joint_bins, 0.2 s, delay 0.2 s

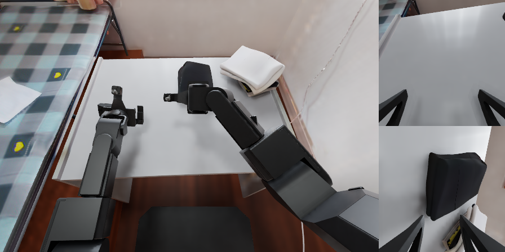R joints -29 1 37 -81 28 47 63, 619 0 95, 66 -1 -75, 75 -1 66, 49. L joints 5 -8 0 87 0 0 -34, 601 269 54, 84 9 -54, 2 -99 -13, 99. Torso joints 60. Base. Camera 219 27 572, 50 0 -86, 0 -100 0

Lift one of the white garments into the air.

129 128 128 128 128 128 128 127 128 128 128 128 128 128 128 253 128 128 128 128
